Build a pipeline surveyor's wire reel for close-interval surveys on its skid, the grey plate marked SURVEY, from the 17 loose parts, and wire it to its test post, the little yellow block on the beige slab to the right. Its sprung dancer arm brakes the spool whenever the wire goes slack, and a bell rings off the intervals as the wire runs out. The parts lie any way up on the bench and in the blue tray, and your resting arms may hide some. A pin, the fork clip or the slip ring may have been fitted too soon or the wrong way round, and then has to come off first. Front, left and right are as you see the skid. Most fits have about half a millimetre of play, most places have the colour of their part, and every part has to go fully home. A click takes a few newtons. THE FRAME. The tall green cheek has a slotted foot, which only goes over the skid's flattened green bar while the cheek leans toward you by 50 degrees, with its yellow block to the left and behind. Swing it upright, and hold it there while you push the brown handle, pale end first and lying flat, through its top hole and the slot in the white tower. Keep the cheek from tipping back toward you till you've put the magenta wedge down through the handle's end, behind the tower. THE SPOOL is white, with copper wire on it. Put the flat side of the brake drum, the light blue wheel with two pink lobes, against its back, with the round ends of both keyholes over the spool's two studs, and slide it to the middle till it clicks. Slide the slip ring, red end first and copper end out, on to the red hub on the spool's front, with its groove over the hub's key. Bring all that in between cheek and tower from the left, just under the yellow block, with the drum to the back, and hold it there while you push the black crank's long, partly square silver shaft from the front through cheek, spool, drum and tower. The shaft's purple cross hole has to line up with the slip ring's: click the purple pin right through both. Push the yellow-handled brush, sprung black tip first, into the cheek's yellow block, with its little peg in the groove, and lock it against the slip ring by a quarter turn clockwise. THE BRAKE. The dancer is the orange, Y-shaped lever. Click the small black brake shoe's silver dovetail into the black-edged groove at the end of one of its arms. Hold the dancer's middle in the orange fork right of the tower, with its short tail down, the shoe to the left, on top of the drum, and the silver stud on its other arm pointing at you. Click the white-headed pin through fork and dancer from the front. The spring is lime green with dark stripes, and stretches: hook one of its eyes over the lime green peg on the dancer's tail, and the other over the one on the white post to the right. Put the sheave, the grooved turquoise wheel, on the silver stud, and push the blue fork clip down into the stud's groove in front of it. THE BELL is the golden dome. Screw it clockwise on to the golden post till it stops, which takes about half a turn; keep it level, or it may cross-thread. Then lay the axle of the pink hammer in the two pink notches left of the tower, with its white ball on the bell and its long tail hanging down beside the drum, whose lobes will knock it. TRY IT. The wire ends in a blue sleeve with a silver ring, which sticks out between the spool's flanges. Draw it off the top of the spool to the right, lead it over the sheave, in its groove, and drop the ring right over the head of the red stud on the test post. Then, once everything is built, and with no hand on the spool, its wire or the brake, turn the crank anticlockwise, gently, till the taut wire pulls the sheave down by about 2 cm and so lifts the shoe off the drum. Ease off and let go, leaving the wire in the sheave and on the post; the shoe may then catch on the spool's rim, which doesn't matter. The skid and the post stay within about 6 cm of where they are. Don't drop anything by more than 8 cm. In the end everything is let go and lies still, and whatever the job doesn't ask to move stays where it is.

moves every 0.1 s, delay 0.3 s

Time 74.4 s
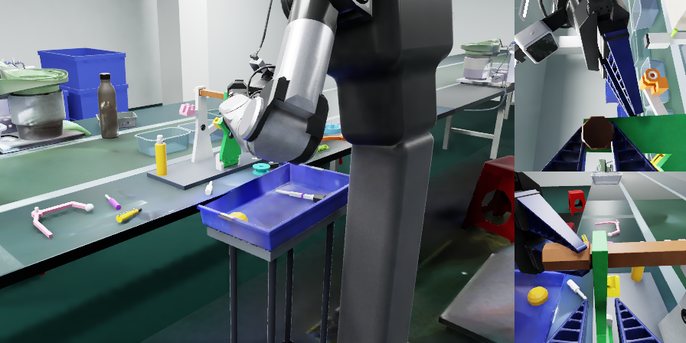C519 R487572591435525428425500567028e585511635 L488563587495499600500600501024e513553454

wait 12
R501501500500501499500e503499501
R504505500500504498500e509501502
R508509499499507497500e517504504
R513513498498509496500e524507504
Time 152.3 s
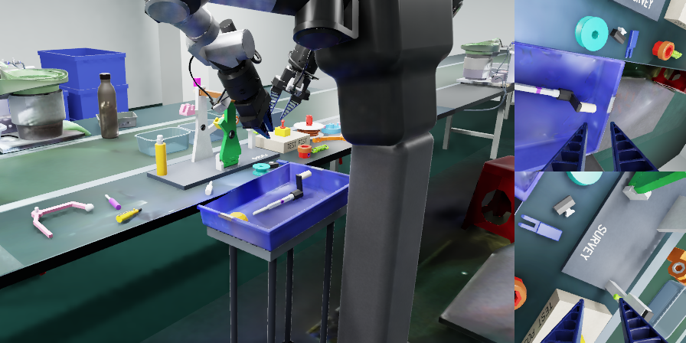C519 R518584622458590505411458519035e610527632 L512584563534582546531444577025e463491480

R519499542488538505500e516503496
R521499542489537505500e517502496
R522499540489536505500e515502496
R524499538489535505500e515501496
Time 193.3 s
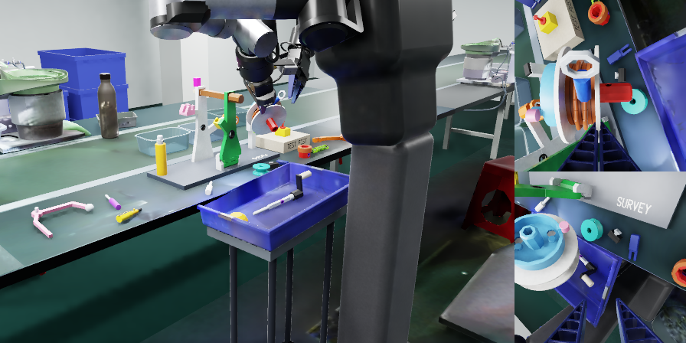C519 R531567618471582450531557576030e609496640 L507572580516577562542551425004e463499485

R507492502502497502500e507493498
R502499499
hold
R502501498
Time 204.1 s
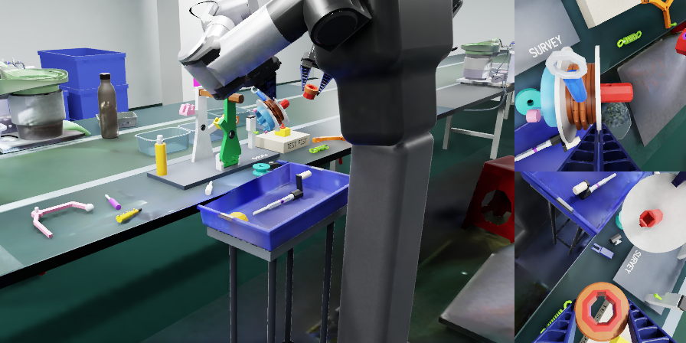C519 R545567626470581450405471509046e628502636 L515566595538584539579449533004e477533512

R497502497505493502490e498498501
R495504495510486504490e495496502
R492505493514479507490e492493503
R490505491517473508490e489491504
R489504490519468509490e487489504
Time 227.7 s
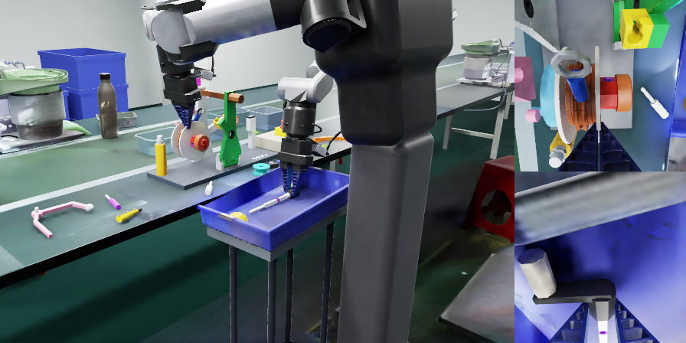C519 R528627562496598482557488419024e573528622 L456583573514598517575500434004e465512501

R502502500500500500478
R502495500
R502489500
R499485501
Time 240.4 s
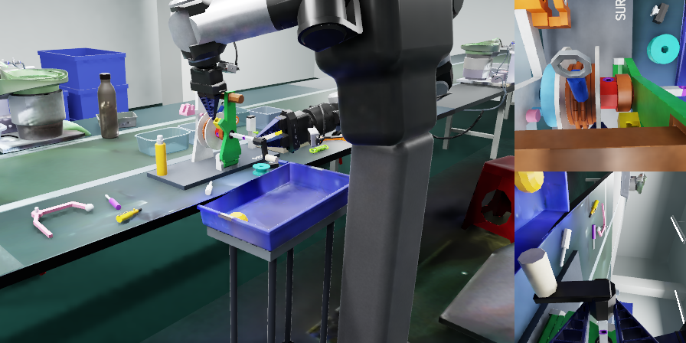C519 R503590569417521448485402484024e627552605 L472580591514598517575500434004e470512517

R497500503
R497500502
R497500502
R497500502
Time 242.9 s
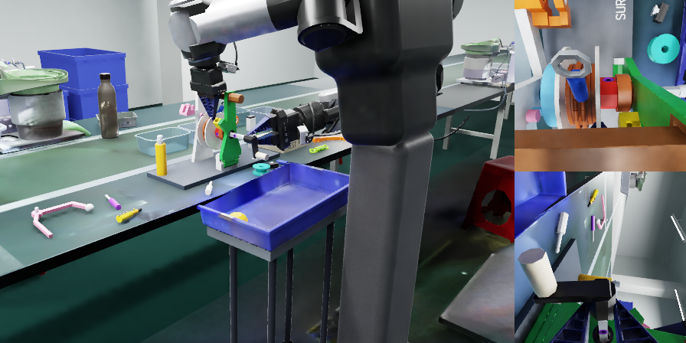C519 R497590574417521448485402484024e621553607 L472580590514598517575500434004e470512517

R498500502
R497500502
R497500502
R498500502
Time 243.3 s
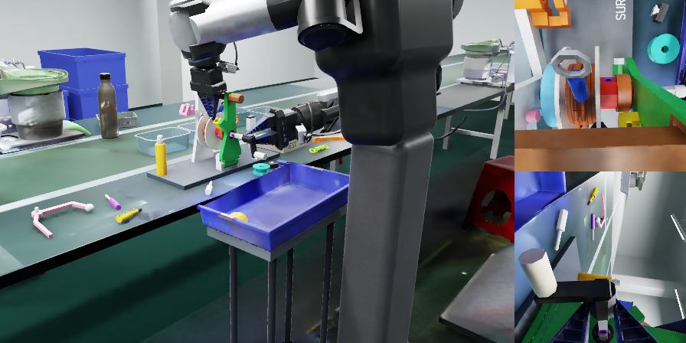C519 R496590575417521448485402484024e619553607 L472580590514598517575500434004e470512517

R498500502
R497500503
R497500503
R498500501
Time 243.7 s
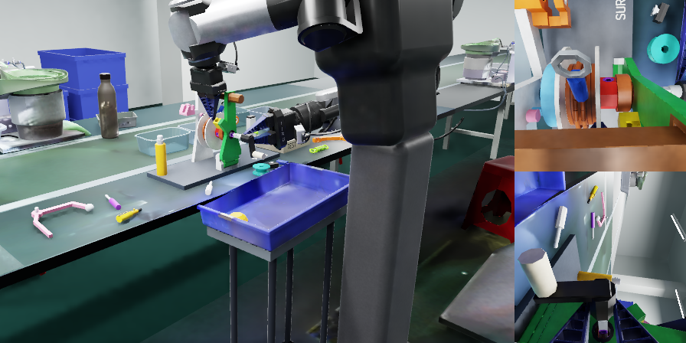C519 R494590576417521448485402484024e618553608 L472580590514598517575500434004e470512517

hold
hold
hold
hold
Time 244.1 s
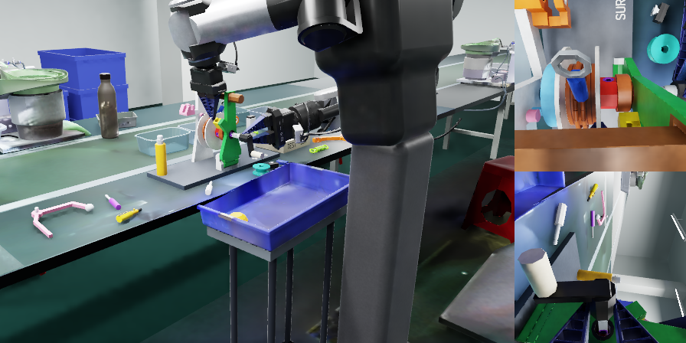C519 R494590577417521448485402484024e617553608 L472580590514598517575500434004e470512517

R498500502
R496500504
R495500505
R495500505
R497500503
R497500503
R497500503
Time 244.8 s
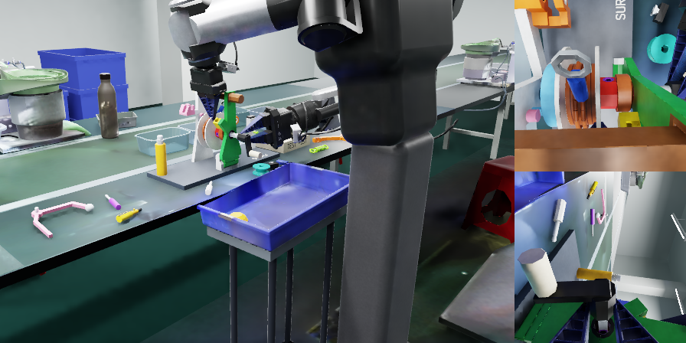C519 R492590578417521448485402484024e616553608 L472580590514598517575500434004e470512517

R497500504
R497500503
R497500503
R498500503
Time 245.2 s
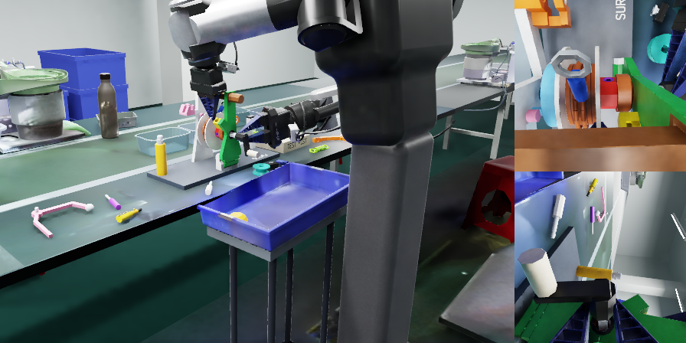C519 R491590579417521448485402484024e614553609 L472580590514598517575500434004e470512517

R498500503
R498500502
R498500502
R498500502
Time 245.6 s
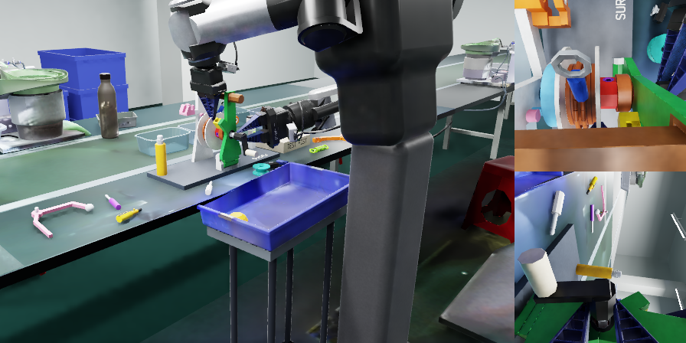C519 R490590580417521448485402484024e613553609 L472580590514598517575500434004e470512517

R498500503
R498500503
R497500503
R497500503
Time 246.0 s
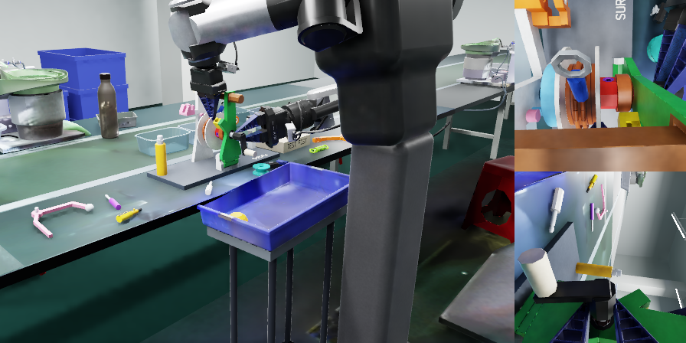C519 R489590581417521448485402484024e612553609 L472580590514598517575500434004e470512517

R498500502
hold
hold
hold
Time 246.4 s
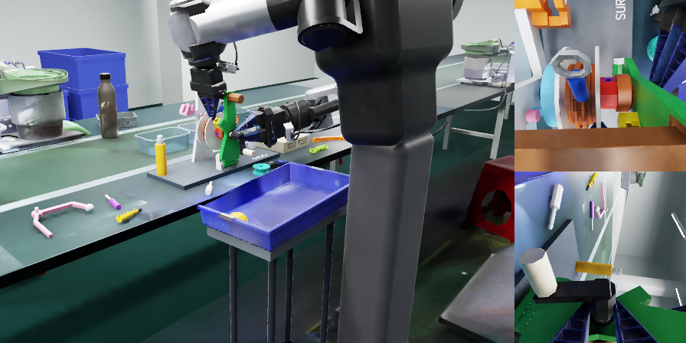C519 R487590582417521448485402484024e611553609 L472580590514598517575500434004e470512517

hold
R499500501
R498500502
R498500503
R497500503
R497500503
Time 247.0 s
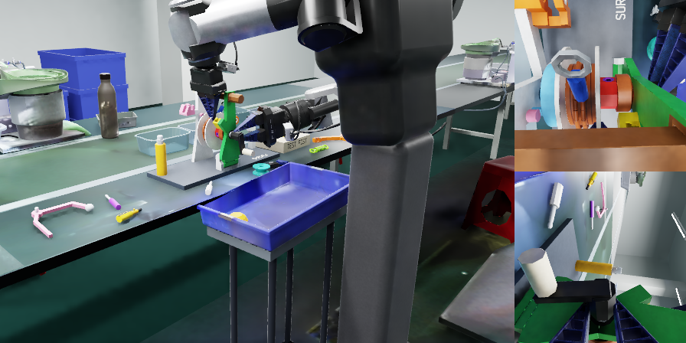C519 R487590582417521448485402484024e611553609 L472580590514598517575500434004e470512517

R497500503
R498500502
hold
hold
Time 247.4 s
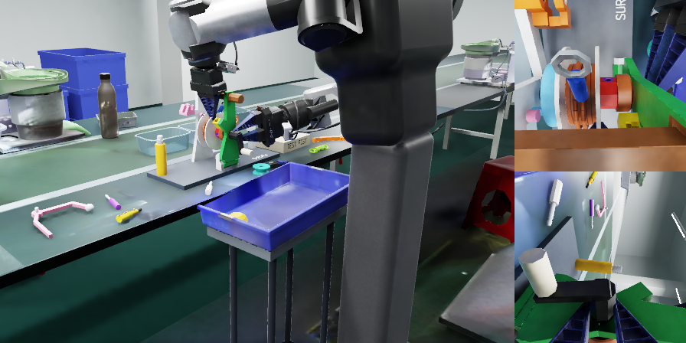C519 R486590583418521448485402484024e609552610 L472580591514598517575500434004e470512517

hold
hold
R499500501
hold
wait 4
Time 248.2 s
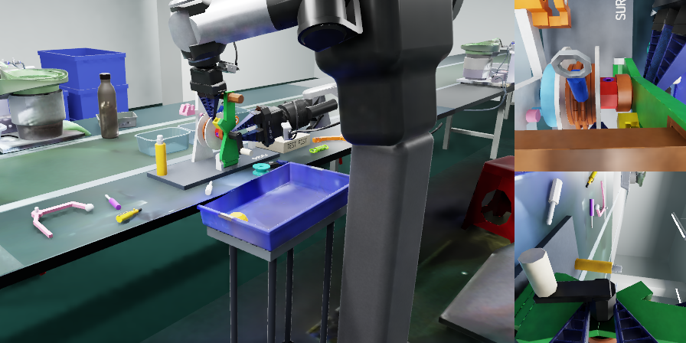C519 R486590583418521447485402484024e609552610 L471580591514598517575500434004e470512517

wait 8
L500500500500500500514
L500500500500500500508
L500500500500500500505
hold
hold
hold
L499495499
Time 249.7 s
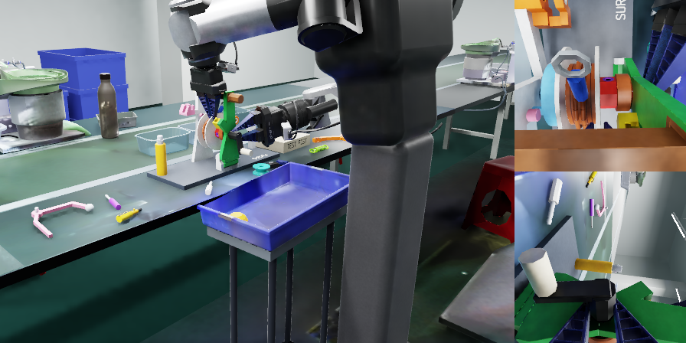C519 R486590583418521447485402484024e609552610 L471580591514598517575500434012e470512517

L498489498
L497485498
L498485498
L498486498
L498491499
L499497500
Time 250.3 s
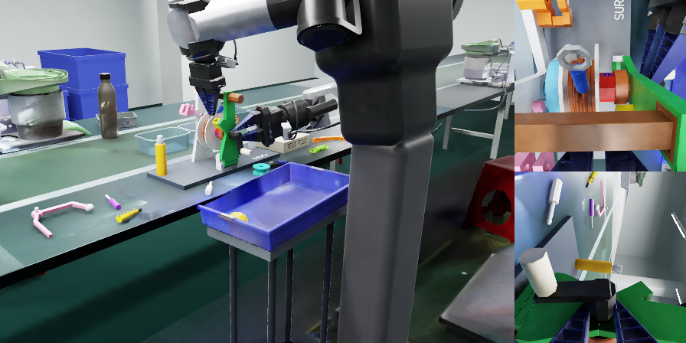C519 R486590583418521447485402484024e609552610 L471575589515598516575500434012e469510516

hold
hold
hold
L497502498500498499500e499502497
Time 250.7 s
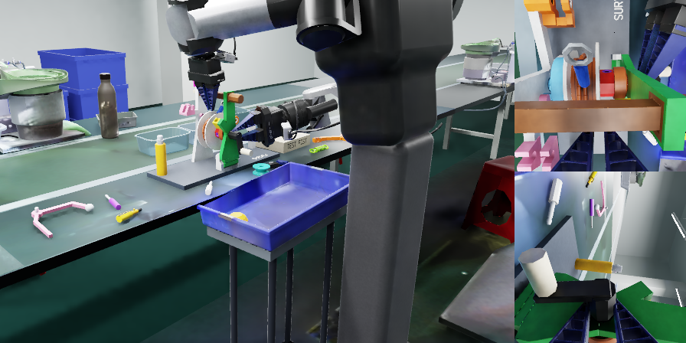C519 R486590583418521447485402484024e609552610 L470573589514598517575500434012e469509515

L490509493501492498500e497507489
L479519484502483496500e495513477
L469528474502477495500e494518466
L461534464501471494500e495520458
L456538453501467494500e498520451
L451540441500464496500e501518445
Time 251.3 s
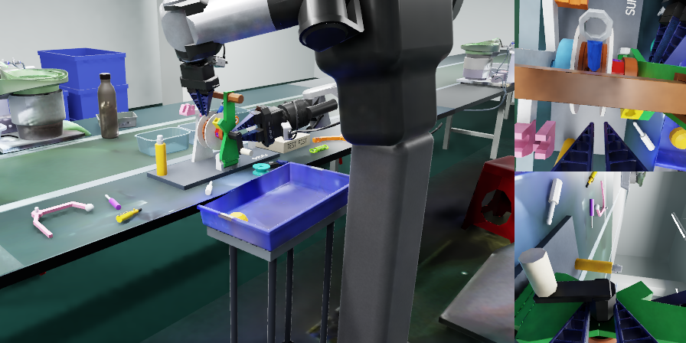C519 R486590583418521447485402484024e609552610 L463579584515596522588497452012e467513506

L450539430499463498500e504514443
L452535424498465500500e508509444
L454530420497467501500e510503448
L460523422497470502500e511498453
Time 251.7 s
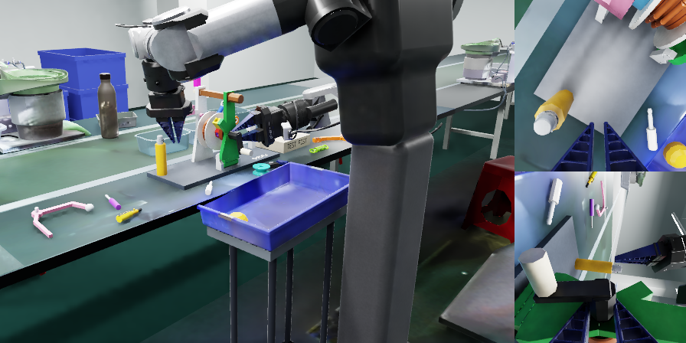C519 R486590583418521447485402484024e609552610 L443595561507595529600492502012e467520486

L465516426497474504500e512494458
L473510437497479504500e511493466
L482506453497485504500e508493477
L490503472498492503500e505495487
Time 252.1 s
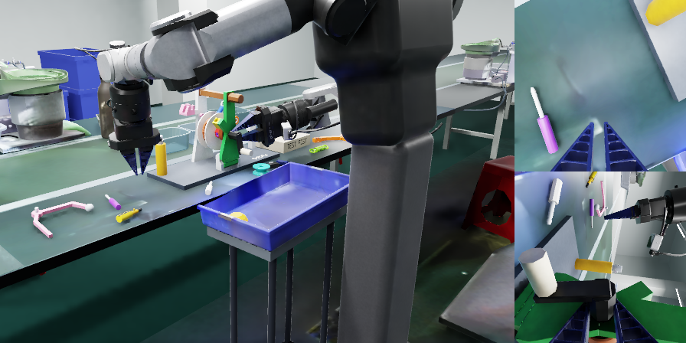C519 R486590583418521447485402484024e609552610 L427604533494596526591495541012e471520469

L497501489e502498495
L499500498
hold
hold
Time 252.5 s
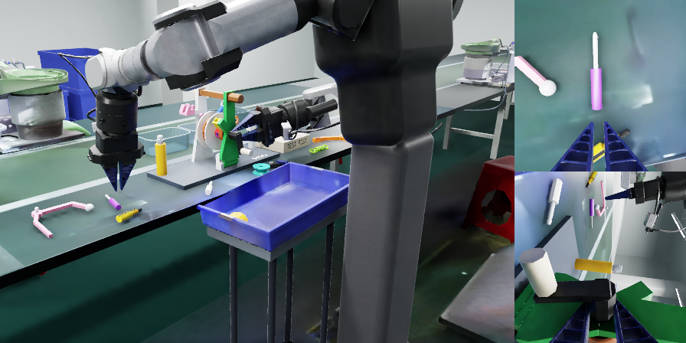C519 R486590583418521447485402484024e609552610 L421606516485597521582500558012e474518459

hold
L498505501500500500511
L497509502501501500511
L498512502500501500512
L498513502500500499507
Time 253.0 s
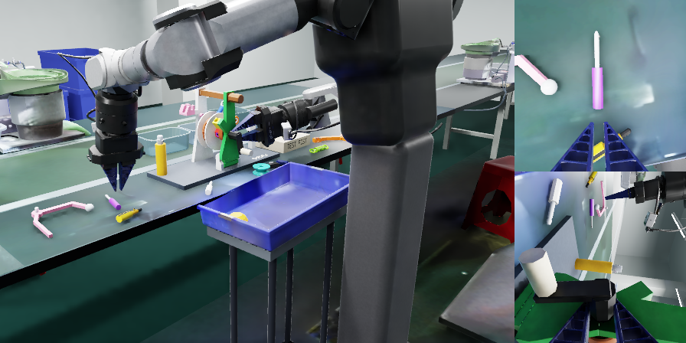C519 R486590583418521447485402484024e609552610 L420606516485596521582500558014e474518459

L499513503
L499512502
L499513502
L498513503
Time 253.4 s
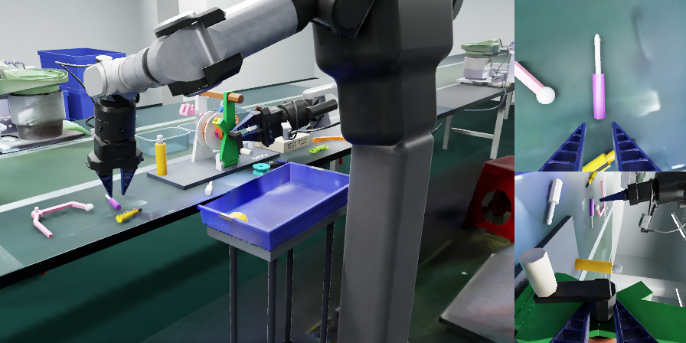C519 R486590583418521447485402484024e609552610 L419611517485596522582499557028e474522462

L498513502
L498512502
L500508501
L501503501500500500471
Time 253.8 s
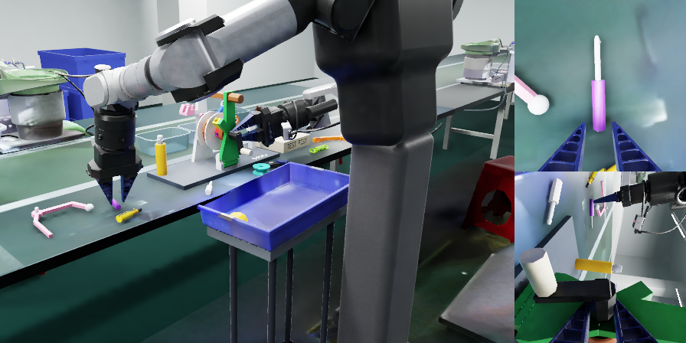C519 R486590583418521447485402484024e609552610 L418616518485596522582499557028e474525465

L500501500500500500471
L500501500499500500485
L500501500499500500488
L501501500500500500488
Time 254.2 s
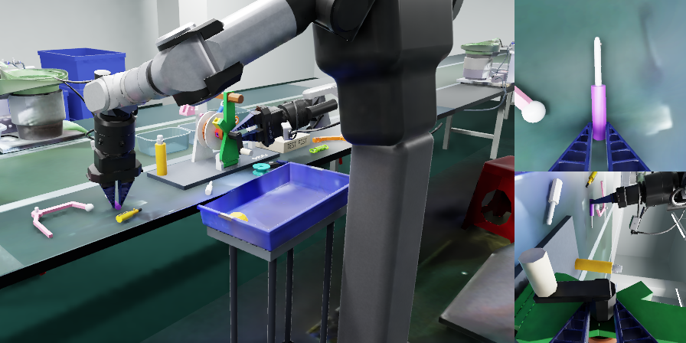C519 R486590583418521447485402484024e609552610 L418618519485596522582499557014e474526466

L501501499500500500488
L501495499
L501489499
L499484501
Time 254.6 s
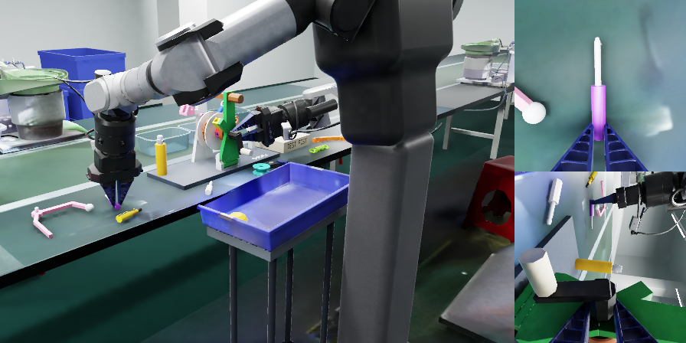C519 R486590583418521447485402484024e609552610 L418618519485596522582500557012e474526466

L499485502
L500486501
L500485501
L499484501
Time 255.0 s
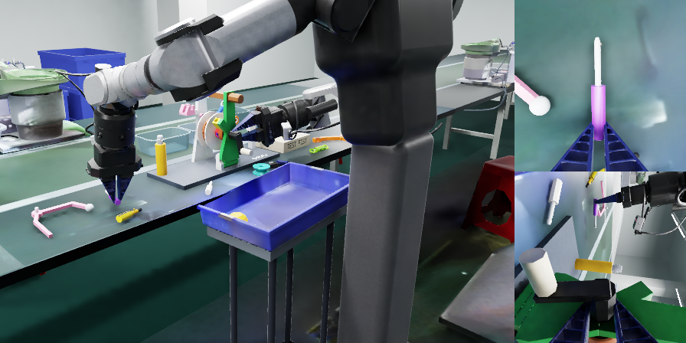C519 R486590583418521447485402484024e609552610 L418613518485596522582500557012e473523464

L499485501
L499492501
L500497501
hold
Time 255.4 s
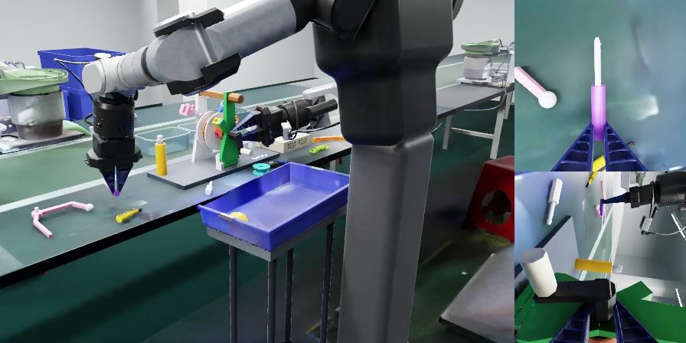C519 R486590583418521447485402484024e609552610 L418608518485597522582500557012e473521463

hold
hold
hold
L500500500e500500500
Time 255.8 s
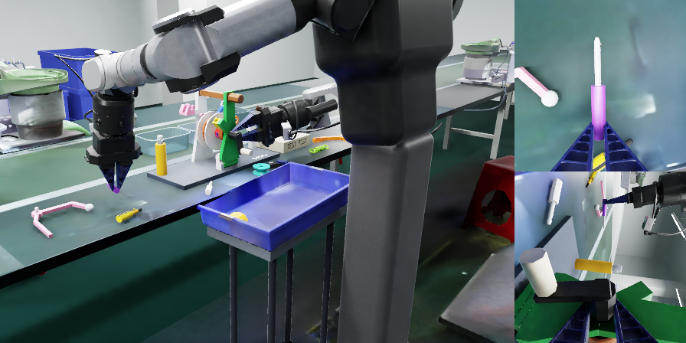C519 R486590583418521447485402484024e609552610 L418607518485596522582500557012e473520462

L502503497497501502490e500500500
L504505494494503503490e500500499
L507508492491505505490e501501499
L507509490490505507490e501500498
L509509491489507508490e501500498
L509507492489508510490e501500498
L510505497490509512490e502501497
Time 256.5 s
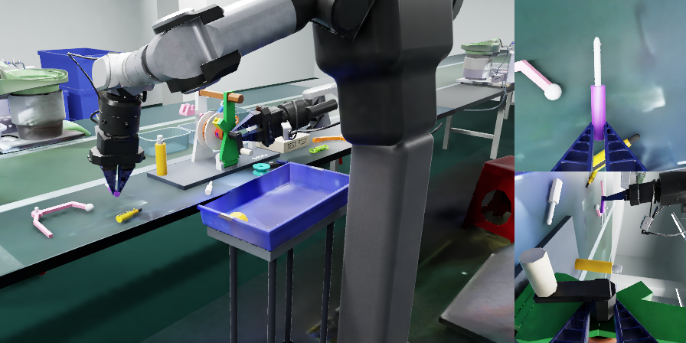C519 R486590583418521447485402484024e609552610 L420609515478597512584512553012e473520462

L512503501492510513490e502501497
L515500508495511513490e502500496
L517496513498511513490e502500496
L521494519501511513490e502500496
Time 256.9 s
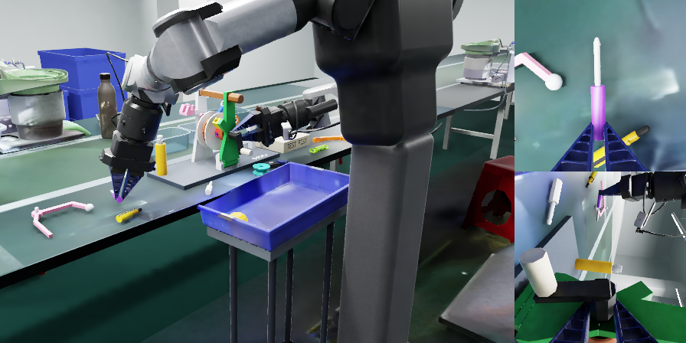C519 R486590583418521447485402484024e609552610 L422611513461592501585535540012e474520460

L526491524504512513490e502500496
L531488527507512511490e503500495
L534486529509511508490e503500495
L535484529511510507490e502500496
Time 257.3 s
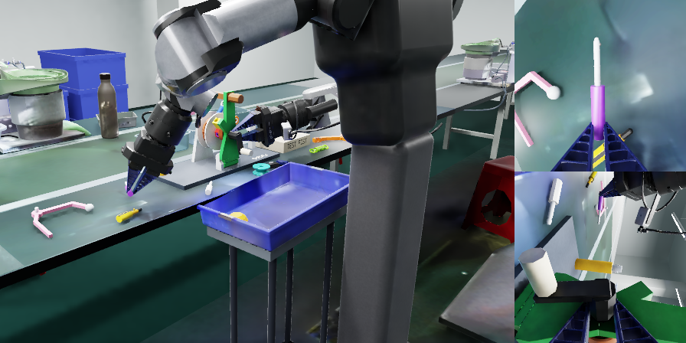C519 R486590583418521447485402484024e609552610 L428608519445583508581550529012e474520459

L536483528512509505490e502500497
L536483524511507503490e502500497
L532483521511506502490e501500497
L528485517510505500490e501499497
